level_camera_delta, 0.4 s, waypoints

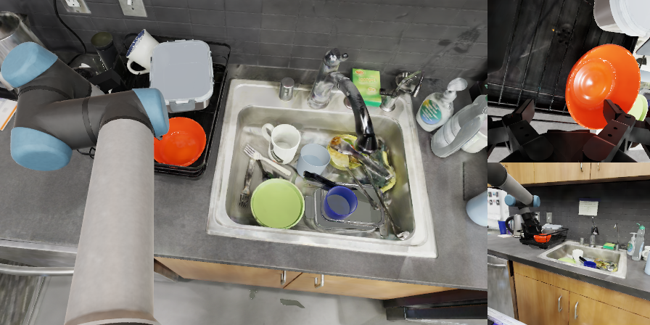R -236 631 371, 35 94 7, 92 -35 16, 85. Camera 753, 0 89 45, 100 0 0

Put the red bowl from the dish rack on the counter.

R493508503499498499500
